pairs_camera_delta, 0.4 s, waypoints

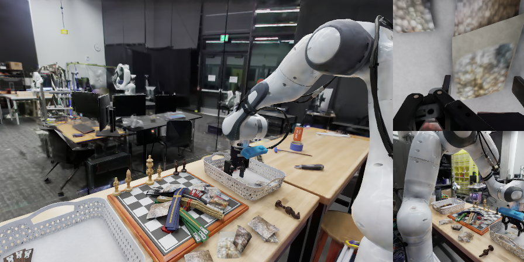R 185 224 893, -4 98 21, -81 10 -58, 74. Camera 443, 6 -97 -24

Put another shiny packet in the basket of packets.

position x=-4 y=-11 z=+2 rotation rx=+1.5 ry=-1.1 rz=+1.4 grip=-1
